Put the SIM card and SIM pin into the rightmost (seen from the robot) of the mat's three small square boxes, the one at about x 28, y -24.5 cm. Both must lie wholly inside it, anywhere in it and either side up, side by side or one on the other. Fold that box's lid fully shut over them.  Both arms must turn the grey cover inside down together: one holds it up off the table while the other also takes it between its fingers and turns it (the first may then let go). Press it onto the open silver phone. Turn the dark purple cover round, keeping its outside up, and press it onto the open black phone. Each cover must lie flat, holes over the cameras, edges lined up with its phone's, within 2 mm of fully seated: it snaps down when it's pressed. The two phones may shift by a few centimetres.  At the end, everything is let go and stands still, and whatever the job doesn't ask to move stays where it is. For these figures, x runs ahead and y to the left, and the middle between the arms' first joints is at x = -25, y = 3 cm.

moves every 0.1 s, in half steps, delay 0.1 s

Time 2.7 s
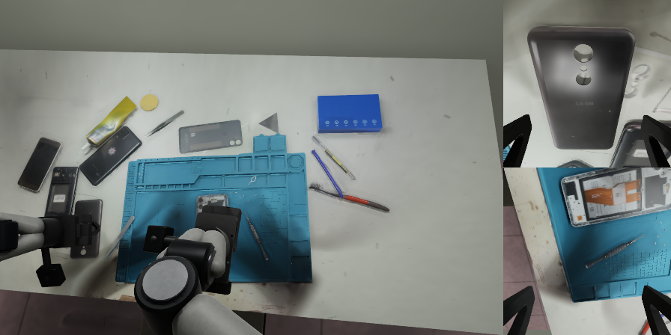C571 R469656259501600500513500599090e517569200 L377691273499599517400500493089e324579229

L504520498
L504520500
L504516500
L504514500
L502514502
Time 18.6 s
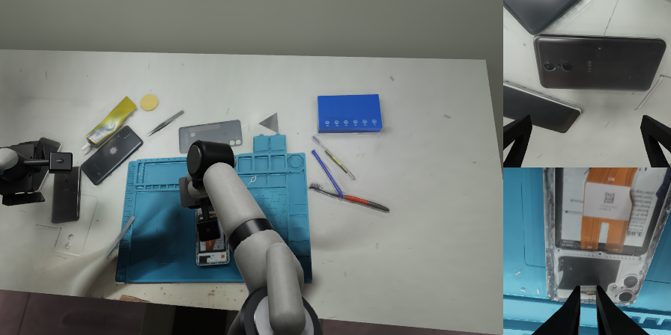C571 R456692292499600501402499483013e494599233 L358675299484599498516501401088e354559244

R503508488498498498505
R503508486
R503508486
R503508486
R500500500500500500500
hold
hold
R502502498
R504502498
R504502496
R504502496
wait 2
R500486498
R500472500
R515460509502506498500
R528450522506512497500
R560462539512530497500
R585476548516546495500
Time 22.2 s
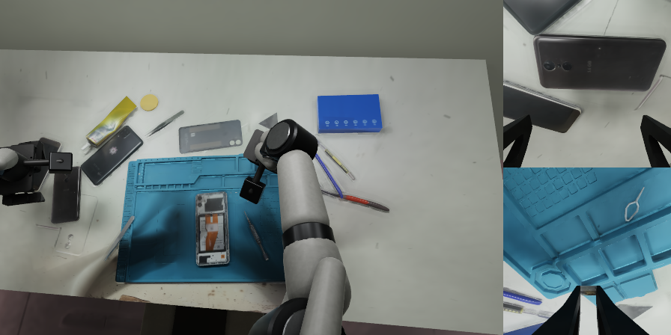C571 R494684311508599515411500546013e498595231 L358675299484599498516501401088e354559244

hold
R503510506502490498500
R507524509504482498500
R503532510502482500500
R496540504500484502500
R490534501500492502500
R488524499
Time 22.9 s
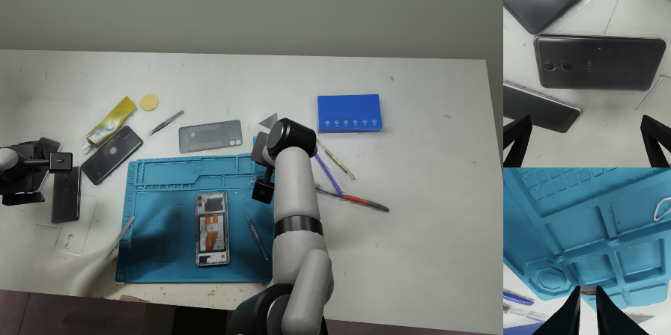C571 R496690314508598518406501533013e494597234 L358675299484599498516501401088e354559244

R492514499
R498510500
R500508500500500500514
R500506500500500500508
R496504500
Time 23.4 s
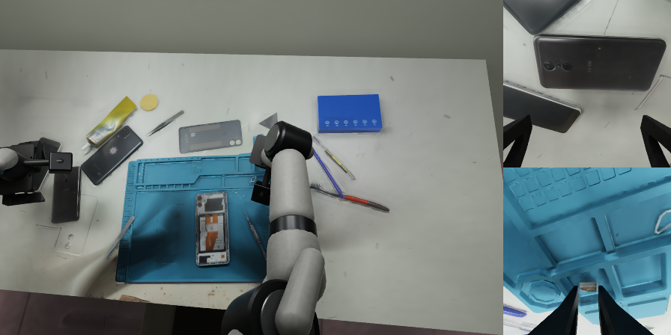C571 R496692314507598518406501533019e492599235 L358675299484599498516501401088e354559244

R498504500
R498502498
R498502498
hold
hold
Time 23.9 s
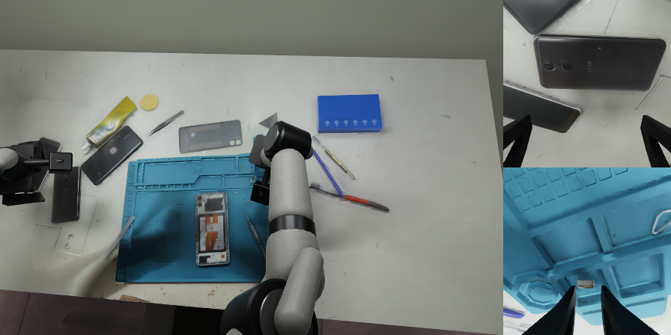C571 R495692314507598518406500533021e492599235 L358675299484599498516501401088e354559244

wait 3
R498488502
R498478500
R485474491494492501506
R470474485490486503506
R458482476486478501500
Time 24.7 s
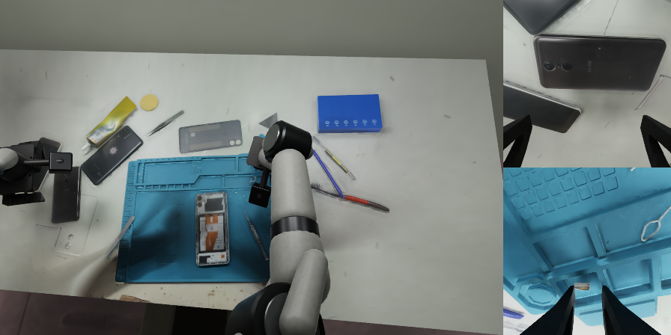C571 R493691312504599515405500530024e494598234 L358675299484599498516501401088e354559244

R445488467482472502500
R451494466482476502500
R448492477486478503500
R463490489492484503500
R477492494496488500500
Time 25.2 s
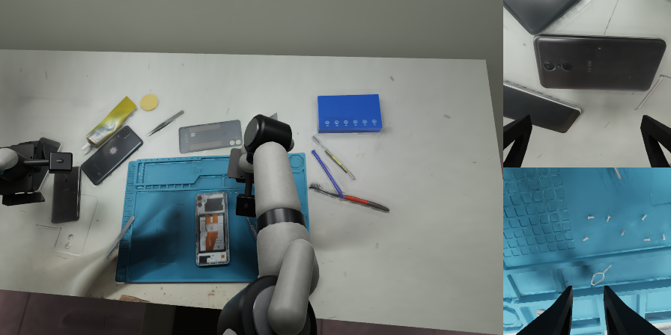C571 R481690303500600500401500511026e491597236 L358675299484599498516501401088e354559244

R490494499498494500500
R494494503
R498492504
R500494504
R502494504
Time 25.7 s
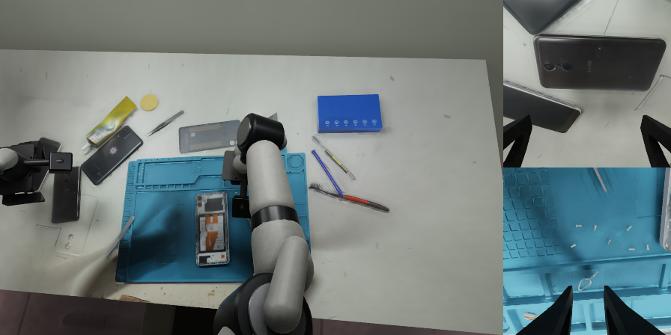C571 R479689302500600499400500508026e491597236 L358675299484599498516501401088e354559244

R502496504
hold
hold
hold
hold
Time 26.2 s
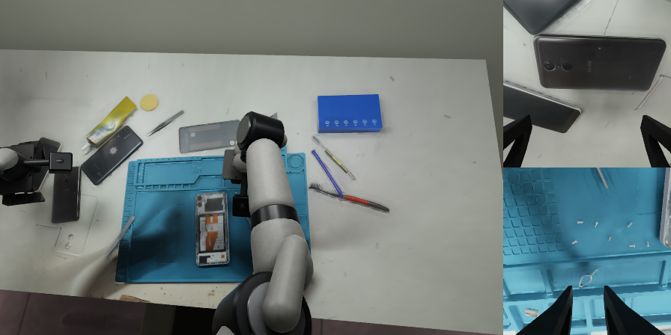C571 R479689302500600499400500508026e490597237 L358675299484599498516501401088e354559244

R500504500
R500510500
R498518498
R498524496
R497530494
R497530492
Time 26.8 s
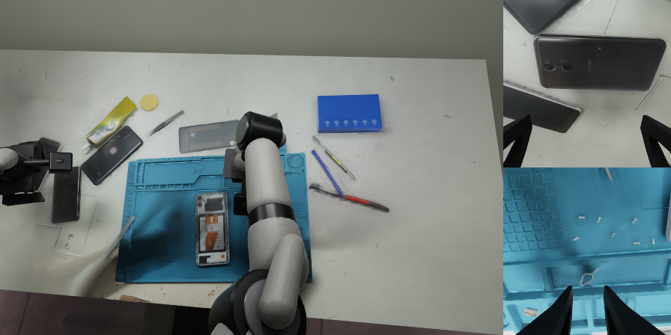C571 R480691303501600500400501508026e489598237 L358675299484599498516501401088e354559244

R495520494
R496518496
R498520496
R495522494
R495518494
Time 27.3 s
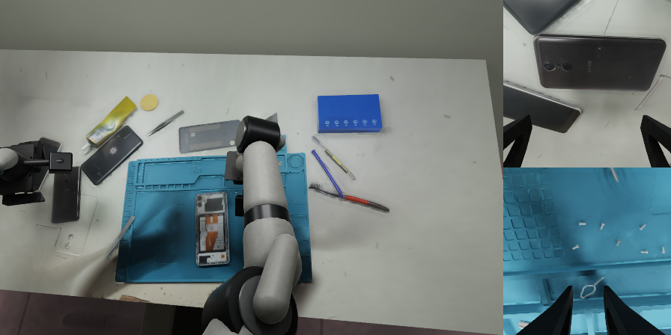C571 R480694303500600500400500507026e487599238 L358675299484599498516501401088e354559244

R496512496
R496510496
R496510496500500500481
R498510496500500500481
R502510496502502498491
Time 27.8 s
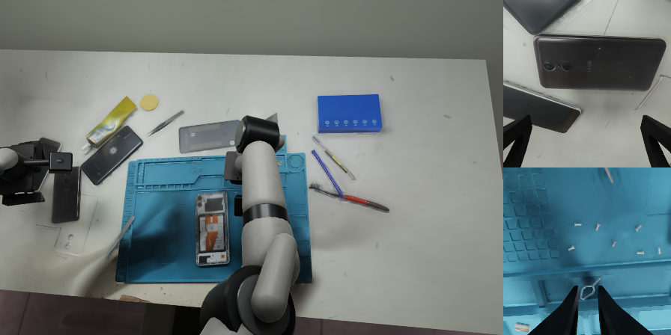C571 R479694303499600500400499507010e487600238 L358675299484599498516501401088e354559244

R502510496
R500510496
R502510496
R500510496
R500510496
R500510496
R500510496
R500500500
hold
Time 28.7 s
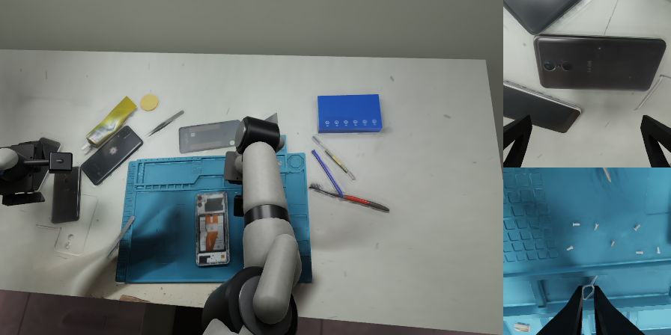C571 R479694303499600500400499508010e487600238 L358675299484599498516501401088e354559244

hold
hold
R502504498
hold
hold
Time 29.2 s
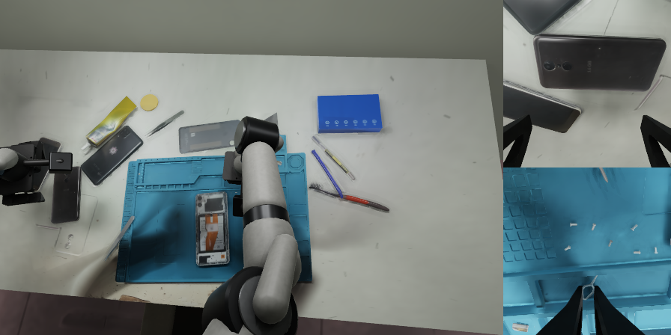C571 R479694303500600500400500508010e488599238 L358675299484599498516501401088e354559244

hold
R502490500
R502478500
R508470503502500500500
R517464508504502500500
R538474523512506499500
R553486535518510496500
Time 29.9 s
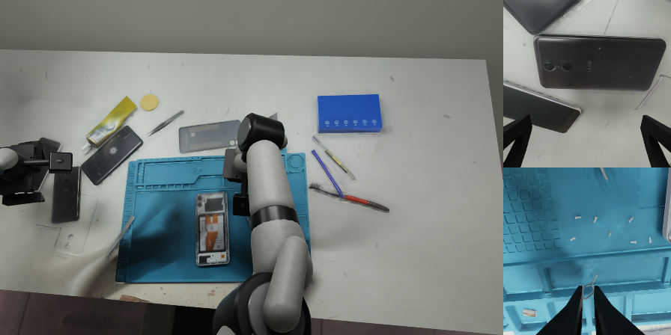C571 R481689305500600504401500510010e491597236 L358675299484599498516501401088e354559244

R560494537520512496500
R555498533520512498500
R544508524516508501500
R536512519514506501500
R517520510508504501500
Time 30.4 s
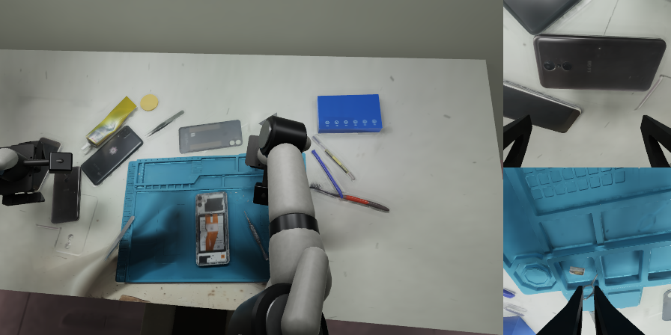C571 R494688315504598521402500519010e494597234 L358675299484599498516501401088e354559244

R508528497
R501526494
R488520499
R488510501
R492508499
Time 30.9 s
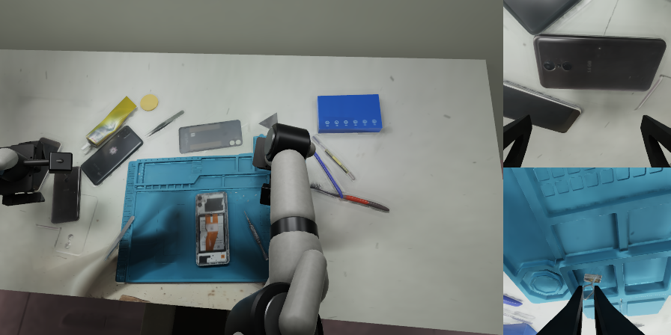C571 R497691315506597522402501520010e493599234 L358675299484599498516501401088e354559244

R494508497498500502509
R494506497498500502509
R494504499498500502506
R494504499
R494504499
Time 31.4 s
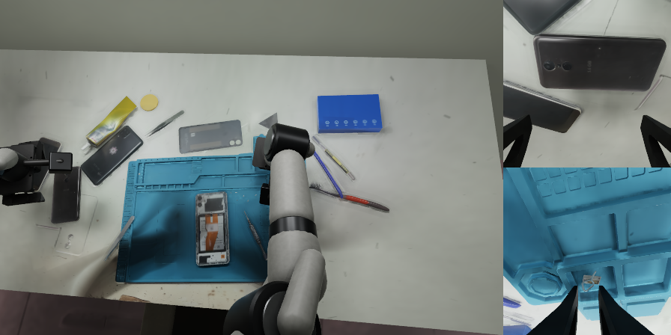C571 R496692315506597522402501521017e493599235 L358675299484599498516501401088e354559244

R494502499
R498502498
hold
hold
hold
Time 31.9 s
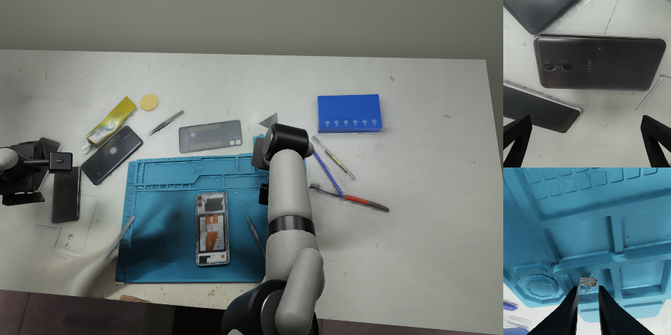C571 R496692314505598522402500520017e493599235 L358675299484599498516501401088e354560244

R500490500 L531502513501498492500
R500478500 L563504526503498484500
R499468510509504509540 L598504539506496473500
R506460520515508515540 L622508543507496469500
R509466531525516528540 L627512545507496467500
R505474538530520537539 L623512545507496467500e516546521
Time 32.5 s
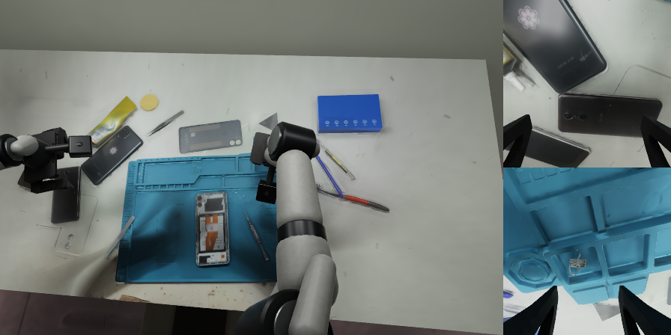C571 R494687317496596528403489524056e496598232 L377675308503600503520502402088e357564247

R505484536532522541528 L621512545507496467500e516550521
R501488532532520541512 L617514546507496469500
R499490528528518538500 L616514544507496469500
R500492526525518536500 L625512545507496467500
R501500516514512521500 L629510544507498467500
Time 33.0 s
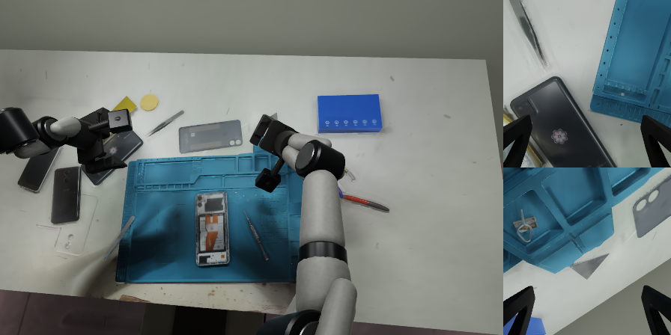C571 R494681327472578556419450530089e500603228 L406677321531595510526502403088e364576252

R498514502503504506500 L628512540507498467500
R492510503 L622518535505498469500
R496504502 L617522531503498470500
L582536515502500482500
L552546497499502494500e576536497
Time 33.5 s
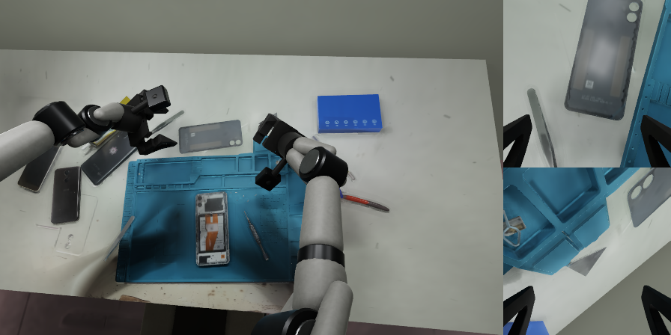C571 R494683328470575559424444531089e499606228 L434680334554582519531502405088e381590254

L533546493e536534501
L523546490
L515536489
L507524491
Re502510496 L494514499
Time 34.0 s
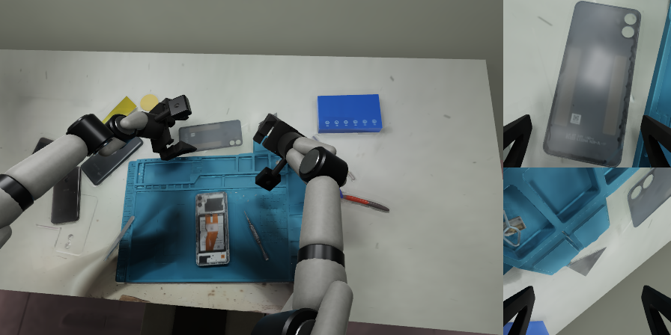C571 R494683328470575559424444531089e499606228 L440689333556581517529500404088e387598254

Re502510496
R494504499
R496504498
hold
hold
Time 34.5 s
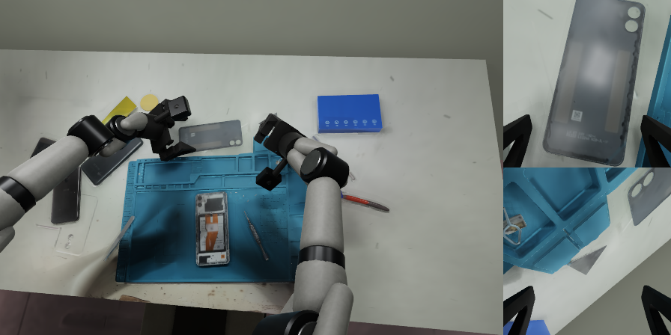C571 R495683328469574560424443531089e499607227 L440689333556581518529501404088e386599254

hold
hold
hold
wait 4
R500504500
R498514502
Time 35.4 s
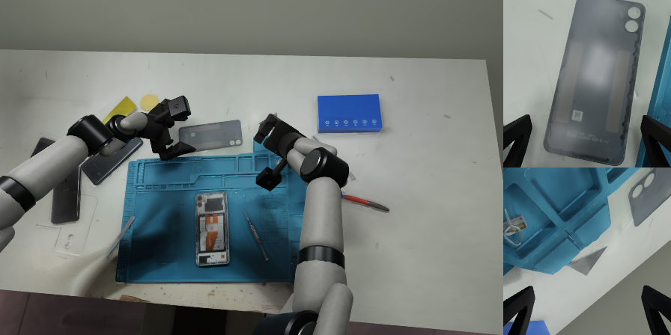C571 R495683328470574560424444531089e499607227 L440689333556581518529501404089e386599254

R498520500
R500522498
R500512500
R500510498e496510500
R494504503e498512496
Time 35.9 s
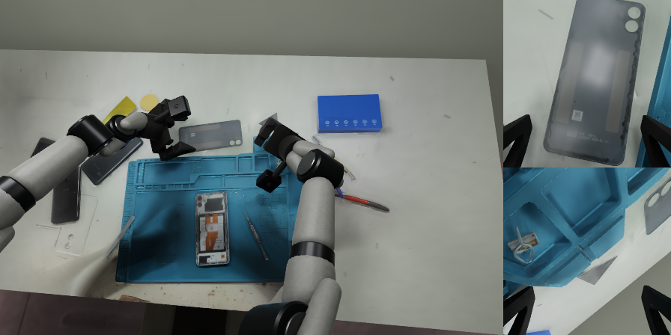C571 R495687328471575559423445532089e495609230 L440689333556581518529501404089e386599254

R492510497
R484510497
R482506500
R484506497
R486506495
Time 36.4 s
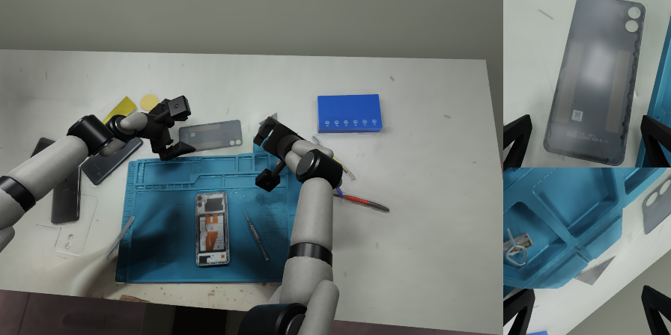C571 R493688329470574560423444531089e495610229 L440689333556581518529501404089e386599254

R491506495
R489506495
R489506495
R489506495
R489506495
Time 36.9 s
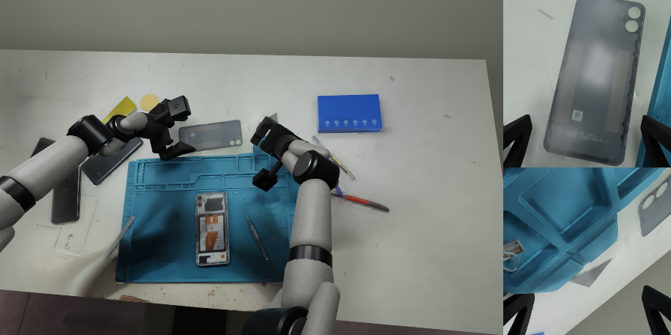C571 R493688329471574560423445531090e496611228 L440689333556581518529501404089e386599254

R489506495
R489506495e501510492
R489506495e501510492
R500500500500500500500
hold
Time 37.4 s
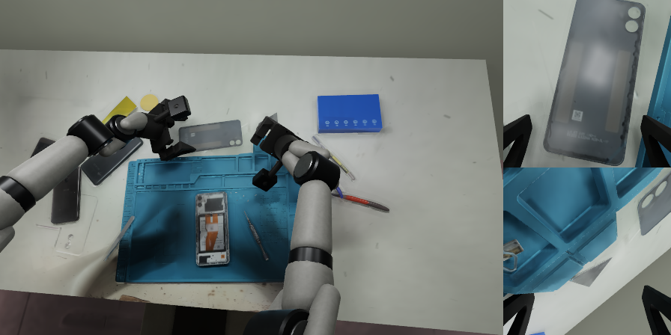C571 R493688329471574561423444532090e496612227 L440689333556581518529501404089e386599254

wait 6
R498494500
R498490502
R498484504
R501478506
R499472506
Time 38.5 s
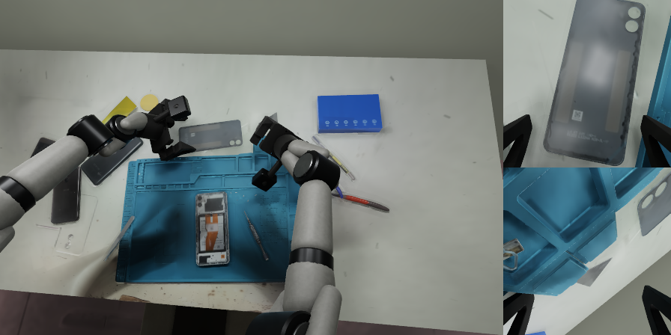C571 R493687329472575560423445533090e497612226 L440689333556581518529501404089e386599254

R501468506
R500466502
R502468496
R499474488
R499478484
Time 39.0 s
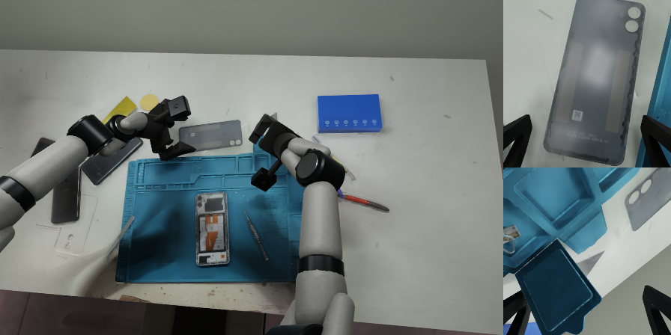C571 R493682327472575560423446533091e502611222 L440689333556581518529501404089e386599254

R496486478
R496490478
R493494487
R493496489
R493496487
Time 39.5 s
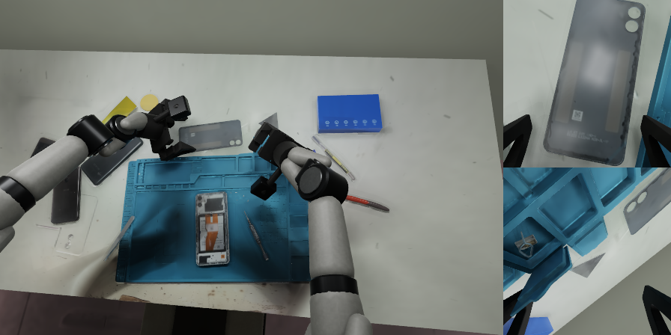C571 R493681322473575560423446533091e507611216 L440689333556581518529501404089e386599254

R493498485
R491498489
R497498492
R509498493
R513498491
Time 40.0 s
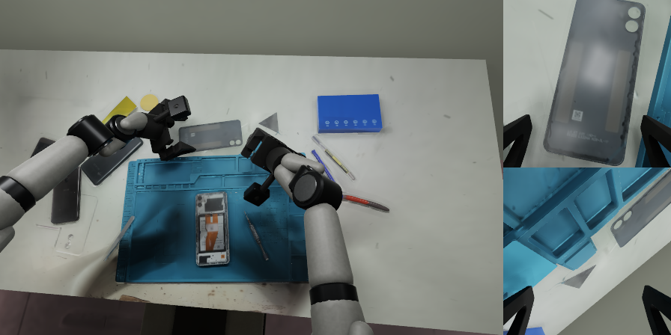C571 R488682319469574560424443531090e508611213 L440689333556581518529501404089e386599254

R509500491
R509500493
R512498499
R512496503
R510496503
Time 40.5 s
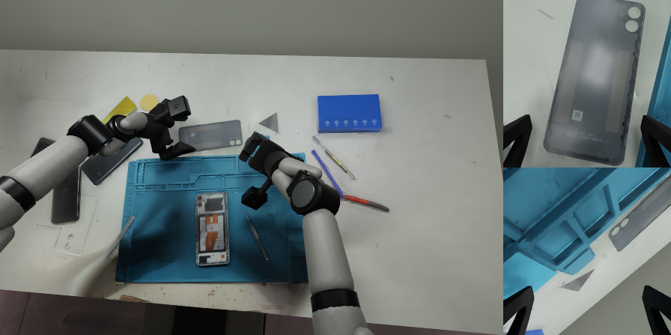C571 R487682318469574560424443531090e509611211 L440689333556581518529501404089e386599254

R506496501
R500500500500500500500
R500500500
R504498502
R510498503
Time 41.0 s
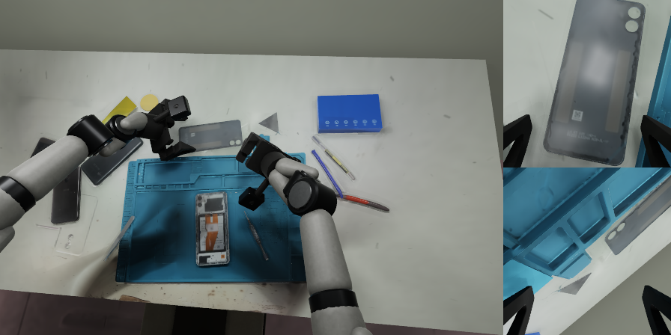C571 R485682317468574559424443530090e509611211 L440689333556581518529501404089e386599254

R510496503
R510496503
R510496503
R512496503
R508496503
R506496503
R506498501
R506500501
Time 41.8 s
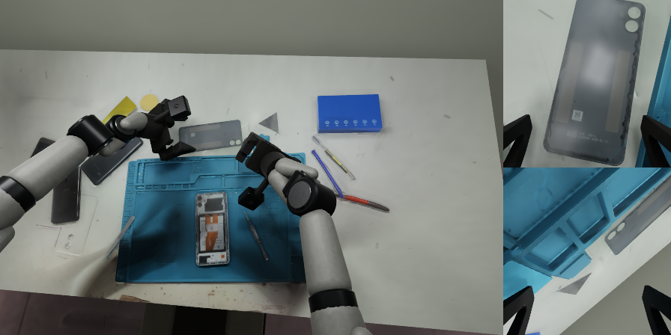C571 R485682317469574560424443531090e509611211 L440689333556581518529501404089e386599254

R504500500
hold
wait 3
L496504500
L494510501498498500500
L492516501
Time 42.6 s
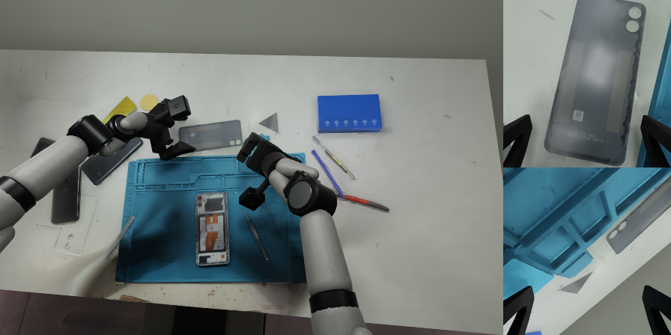C571 R485682317469574560424443531090e509611211 L439689334556581518530501405089e386600254

L494520497
L495522494498498500500
L496518496
L500514498
L506512497
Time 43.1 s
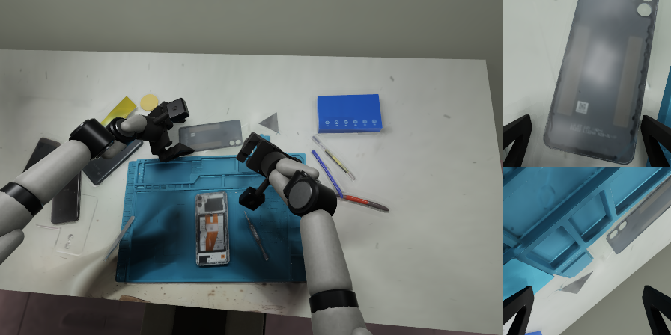C571 R485682317469574560424443531090e509611211 L437693334555582518531500405089e385604253

L506512495
L505512491
L503512490
L503512490
L503512490
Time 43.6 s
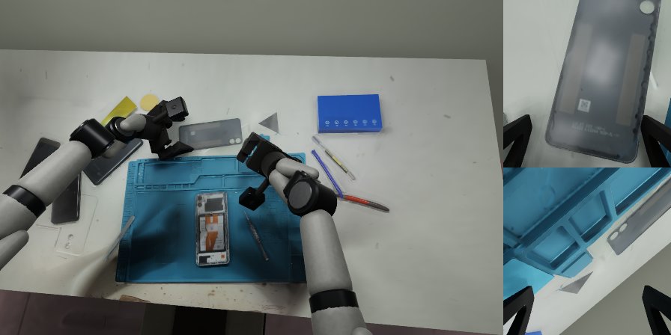C571 R485682317469574560424443531090e509611211 L437693335555581519532501405089e384607253

L503512490
L503512490
L503512488
L503512488
L499512490
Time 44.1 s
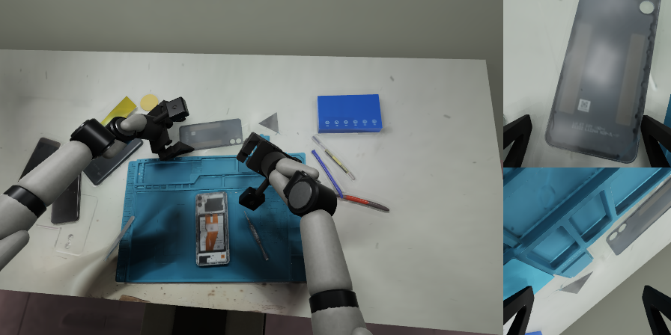C571 R485682317469574560424443531090e509611211 L438693334556581518531500405089e384607253

L495510494
L495510494
L500500500500500500500
hold
hold
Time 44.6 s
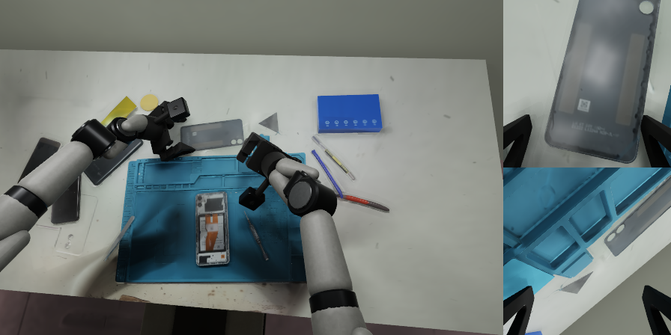C571 R485682317469574560424443531090e509611211 L438693334556581519531500405089e384607253

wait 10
L500498500500500500479
L498498500500500500479
L498498500500500500488
hold
hold
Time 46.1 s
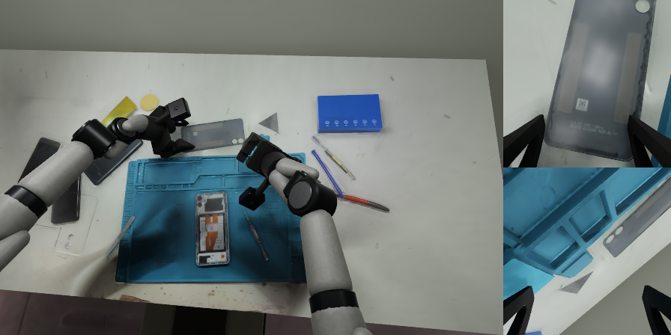C571 R485682317469574560424443531090e509611211 L439693334556581518531500405067e385607253

hold
hold
hold
hold
L500500502
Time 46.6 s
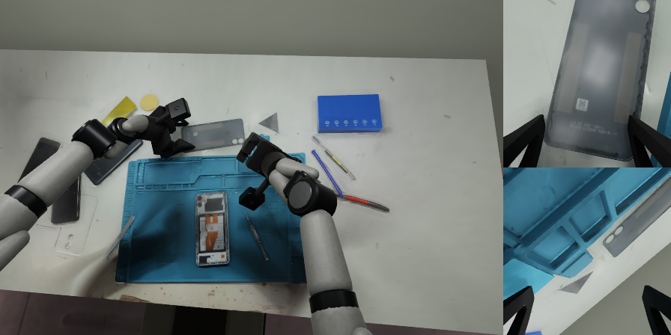C571 R485682317469574560424443531090e509611211 L439693334556581518531500405067e385606253

L500500500
hold
hold
L494500503
L496500502
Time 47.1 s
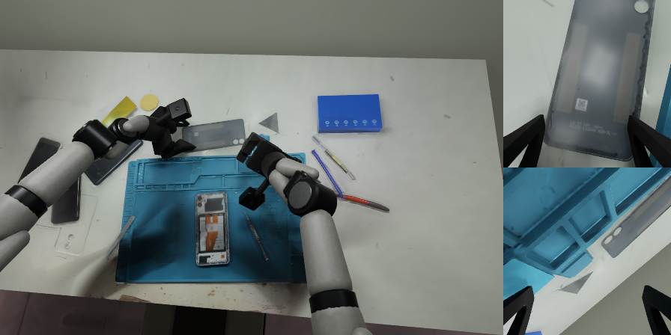C571 R485682317469574560424443531090e509611211 L439693334556581518531500405067e385606253

L496500502
hold
hold
hold
L500494500
L500488500
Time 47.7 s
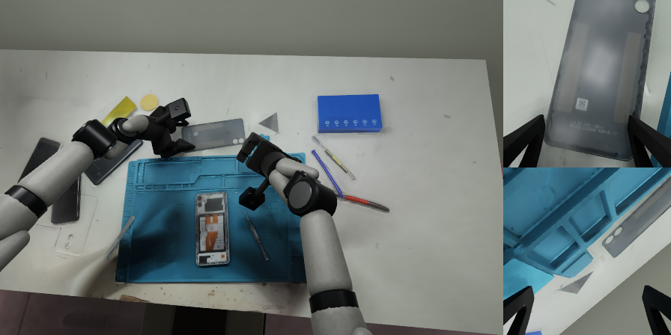C571 R485682317469574560424443531090e509611211 L439693334556581518531500405067e385606253

L496486502
L497482506
L499484508
L503484508
L505488506
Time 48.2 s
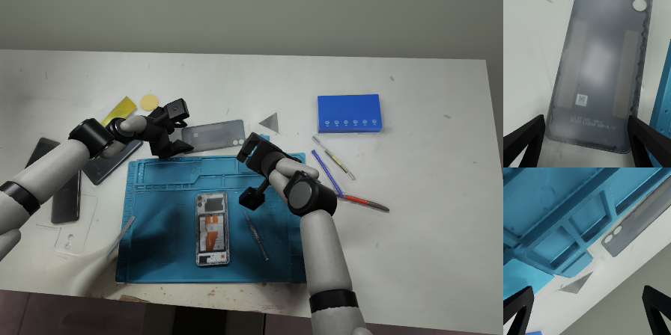C571 R485682317469574560424443531090e509611211 L438692333556581517531499405067e384603253

L505492506
L507492505502500500523
L512490505500502502523
L518490502500504502513
L528490497500506500500
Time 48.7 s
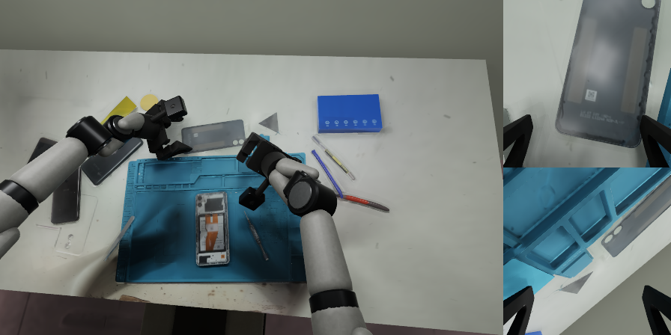C571 R485682317469574560424443531090e509611211 L436691335553583519531501405088e385603254

L537490493498508500500
L532490495498506502500
L528490497
L528492497500504498500
L522492496498504500500
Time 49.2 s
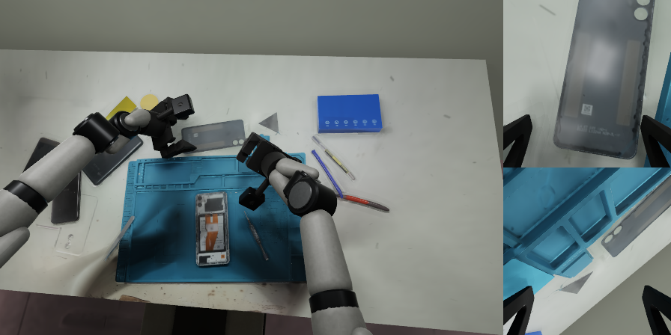C571 R485682317469574560424443531090e509611211 L440690335552584516528501404088e386604253

L520494494
L520492498
L516494499
L514494497
L514494497
